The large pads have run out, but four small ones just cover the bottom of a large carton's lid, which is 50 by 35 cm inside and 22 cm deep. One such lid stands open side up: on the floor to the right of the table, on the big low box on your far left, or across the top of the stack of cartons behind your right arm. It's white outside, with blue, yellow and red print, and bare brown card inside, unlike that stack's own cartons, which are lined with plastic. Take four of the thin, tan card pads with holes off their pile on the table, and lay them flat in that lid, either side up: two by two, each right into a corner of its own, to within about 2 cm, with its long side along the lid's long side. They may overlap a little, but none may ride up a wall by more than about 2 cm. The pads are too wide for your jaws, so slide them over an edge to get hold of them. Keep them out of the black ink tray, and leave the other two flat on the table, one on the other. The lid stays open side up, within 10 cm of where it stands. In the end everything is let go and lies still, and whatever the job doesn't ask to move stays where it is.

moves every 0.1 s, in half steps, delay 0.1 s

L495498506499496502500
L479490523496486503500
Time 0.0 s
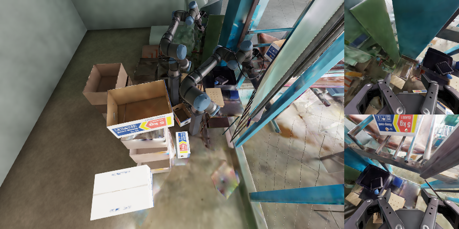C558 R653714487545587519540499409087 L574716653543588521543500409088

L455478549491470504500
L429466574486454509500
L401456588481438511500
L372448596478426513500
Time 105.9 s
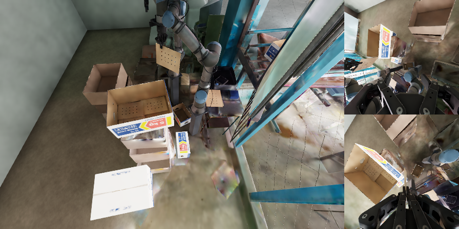C558 R472669510489598486559518579005 L434654628499585447474551582088

hold
R491506491497498501495
R463522467488492505495
R427542431475482510495
R396560395463474515495
R384572366455468517495
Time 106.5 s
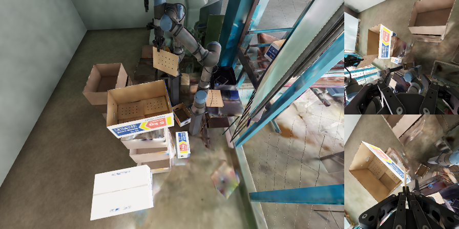C558 R464674502486596475552528580005 L434654628499585447474551582088

R383578346451466520495
R398574335449464521495
R418568336448466523495
R441560348449468521495
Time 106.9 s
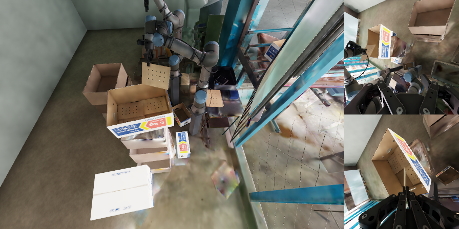C558 R444688475484581444530558576005 L434654628499585447474551582088

R461550370457474518495
R477534400466480514495
R489520438479488510495
R496508473489494503495
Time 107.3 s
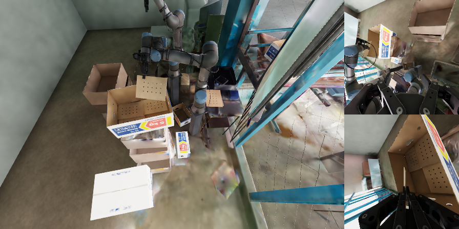C558 R437697452487562423512578561005 L434654628499585447474551582088

R498502495
hold
hold
hold
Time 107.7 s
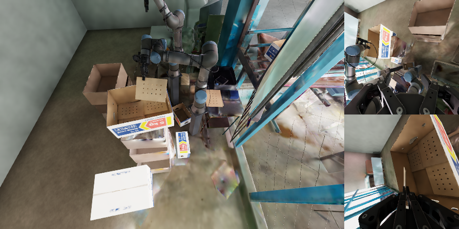C558 R436697450487560421510580559005 L434654628499585447474551582088

hold
R489530481502494501495
R467610433504478500495
R455708369506458501495
R468768326507446499495
R491680381504464500495
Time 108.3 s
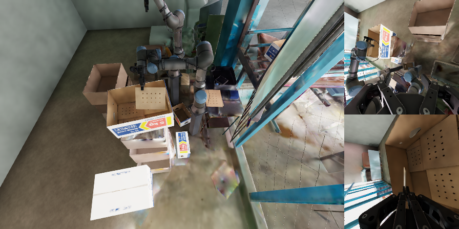C558 R431721436500562422500578562005 L434654628499585447474551582088

R512654398504470500495
R519610429502478501495
R518592439503480499495
R505524487
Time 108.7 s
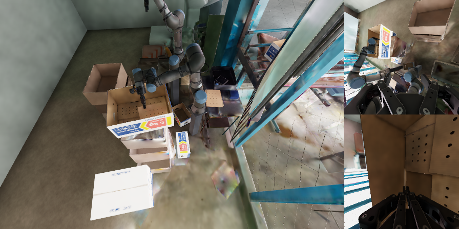C558 R432749417516564425487577562005 L434654628499585447474551582088

hold
hold
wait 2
R510506494
R517512489
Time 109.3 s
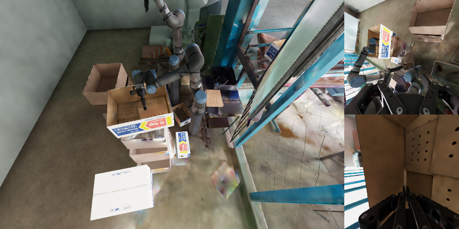C558 R432751416517564425487577563005 L434654628499585447474551582088

R517512489
R516512490
R517512489
R516510490
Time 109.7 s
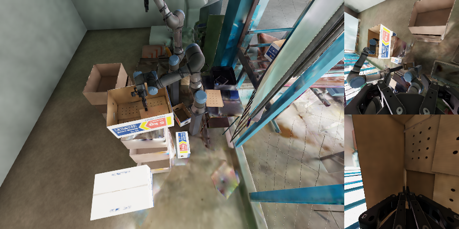C558 R435753414517564425487577563005 L434654628499585447474551582088

R507502495
R503498499499502502514
R501498498499502502507
R503498499500500500507
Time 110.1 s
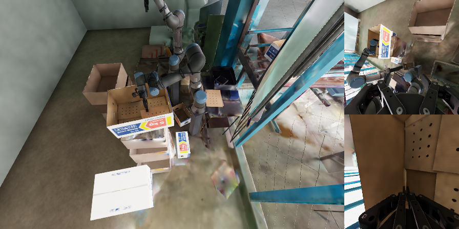C558 R437754413517564425486577563005 L434654628499585447474551582088

hold
hold
hold
hold
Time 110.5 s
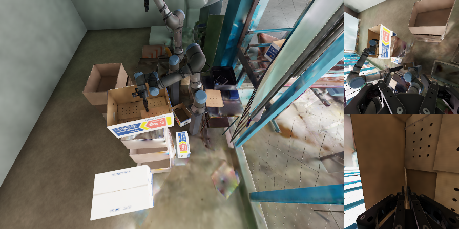C558 R437754413517564425486577563011 L434654628499585447474551582088

hold
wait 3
R501502498504500502500
R500504496510498503500
R499512497512498504508
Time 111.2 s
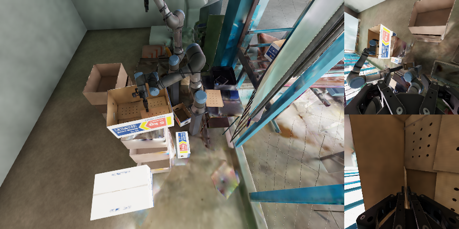C558 R437754413517565426486576564011 L434654628499585447474551582088

R498518499512498504508
R498522504510500503511
R499524506510500503500
R497524510510500503507
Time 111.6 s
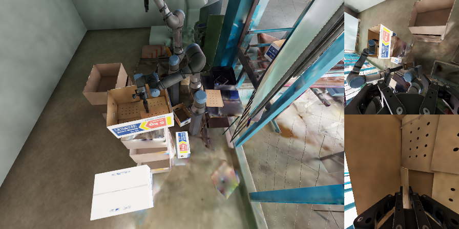C558 R437758413516571431484571569021 L434654628499585447474551582088

R496524512512500504500
R496524512514500503508
R496526512514500503505
R497528510513500502510
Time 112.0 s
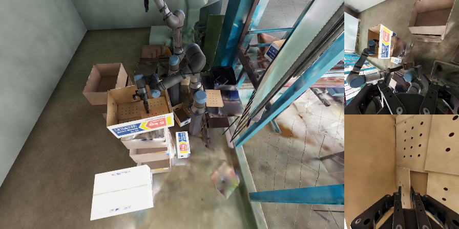C558 R436762415515576437483565574029 L434654628499585447474551582088

R497528510512500504506
R498532508514500503511
R499532506514500503506
R498532504514500503512
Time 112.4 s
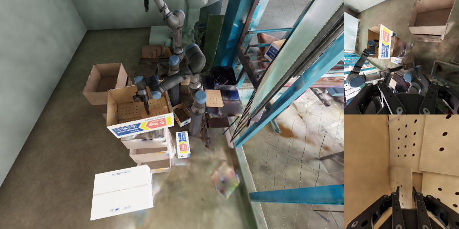C558 R436768417513582444482558580040 L434654628499585447474551582088

R498532504513500505507
R499522502510500503506
R500522500510500503508
R499524497510500503508
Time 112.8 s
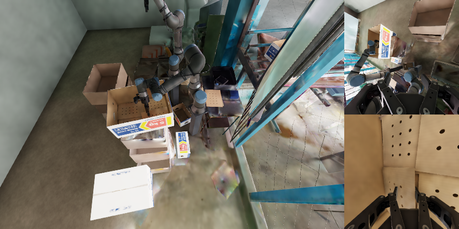C558 R436773417512586450481551584050 L434654628499585447474551582088

R499522497510500503508
R508512506506498496500
R518502514503496490500
R524500519502494487500
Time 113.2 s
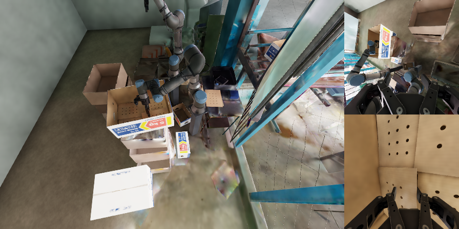C558 R437776418513588455480547586058 L434654628499585447474551582088

R521498520502494487500
R512496524502496492500
R503492529
R497468528
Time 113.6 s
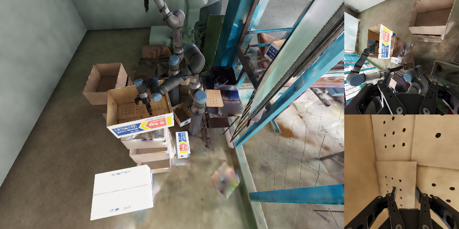C558 R441776421520588457481547586058 L434654628499585447474551582088

R494444524
R481408506512498506500
R471392492525496513500
R464378479534494517529
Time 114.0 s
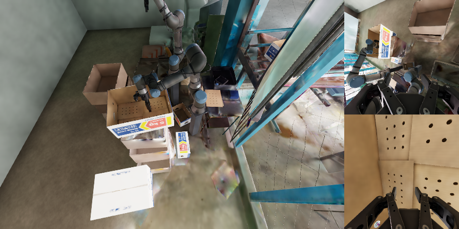C558 R439765425519590461480543588058 L434654628499585447474551582088

R465380480534496517529
R465378480535496516528
R465378480537496516515
R463378481537496516500
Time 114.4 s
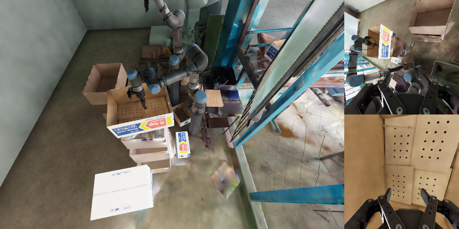C558 R432743421510598482473520594086 L434654628499585447474551582088

R464382479534496517500
R464380479534496517500
R465380480535496516500
R477424488522498509500
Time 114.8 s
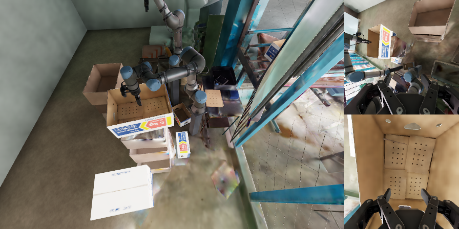C558 R426721418499600505470495595087 L434654628499585447474551582088

R489470495509500505500
hold
hold
hold
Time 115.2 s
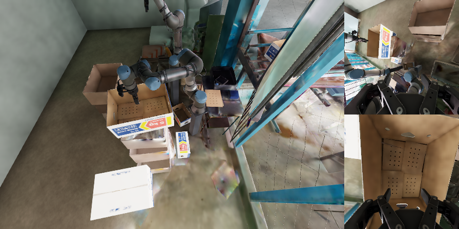C558 R424715416496599512470488595087 L434654628499585447474551582088

hold
hold
hold
hold
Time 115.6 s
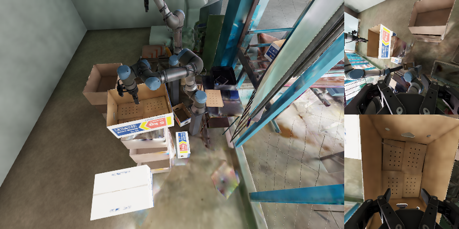C558 R424715416496599512470488595087 L434654628499585447474551582088

hold
hold
hold
hold
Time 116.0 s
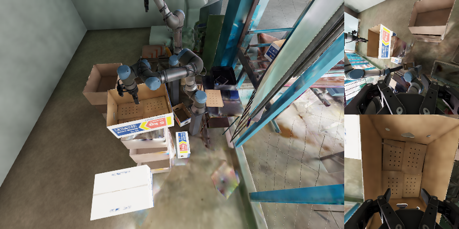C558 R424715416496599512470488595087 L434654628499585447474551582088

hold
hold
hold
hold
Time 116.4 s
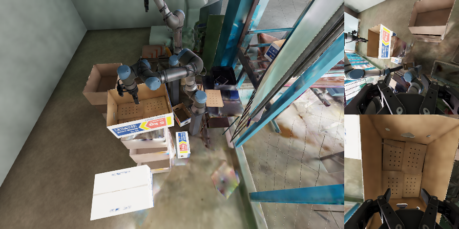C558 R424715416496599512470488595087 L434654628499585447474551582088

done
